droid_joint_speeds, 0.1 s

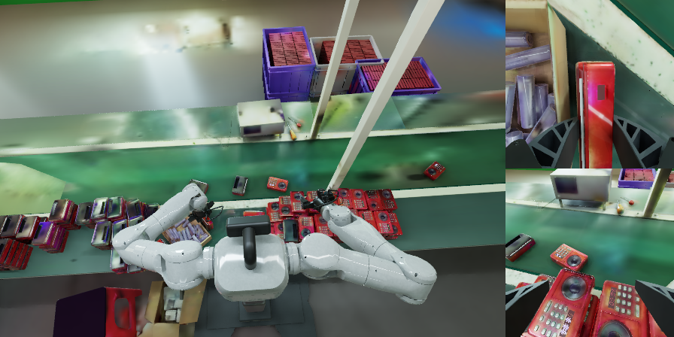R joints -7 21 -30 -133 73 7 -11, 353 -303 212, 77 24 -59, 27 -96 -4, 89. L joints 51 -33 -25 -106 -148 6 78, 330 234 61, -1 0 -100, 62 -79 -1, 35. Camera -190 -9 1378, 52 -2 -85, -6 -100 -2

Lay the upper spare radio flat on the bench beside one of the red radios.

[0.00, 0.00, 0.00, 0.00, 0.00, 0.00, 0.00, 0.01, 0.02, 0.04, 0.02, -0.04, 0.03, -0.02, -0.08, 0.78]
